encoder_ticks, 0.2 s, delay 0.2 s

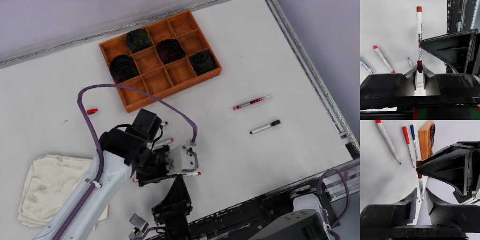R joints 88 121 69 -40 75 7, 169 7 80, 96 -2 -26, 26 -9 96, 25. L joints -42 106 78 -63 27 59, 199 55 83, -33 -33 -88, -94 23 27, 13. Camera 152 4 755, 26 -9 -96, -34 -94 0
3053,3423,2831,1593,2907,2125,25,1567,3259,2939,1326,2360,2714,13

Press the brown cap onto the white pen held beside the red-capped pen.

3110,3415,2873,1344,2870,2326,25,1647,3253,2914,1374,2344,2695,0
